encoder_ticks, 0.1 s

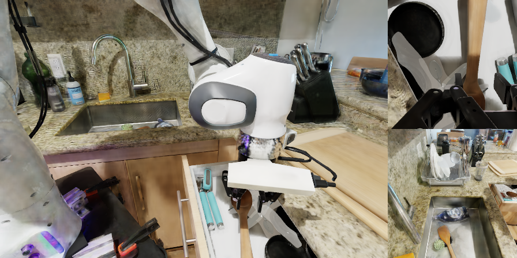R joints -10 15 -27 -142 18 155 -88, 373 -300 -18, 2 1 -100, -56 83 0, 46. Camera 48 -444 366, 62 63 -46, 71 -71 -1
1936,2219,1742,437,2250,3806,1050,46

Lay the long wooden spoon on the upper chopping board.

1894,2298,1801,446,2326,3867,993,46
